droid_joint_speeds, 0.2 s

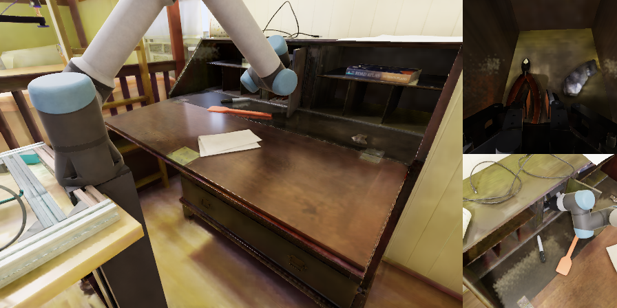R joints -202 -46 95 -178 -66 -17, 804 -79 27, 69 15 -70, 11 -99 -10, 22. Camera -102 -600 272, 63 61 -48, 69 -72 -1

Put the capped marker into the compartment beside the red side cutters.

[-0.05, -0.12, 0.18, -0.10, 0.06, -0.01, 0.74]
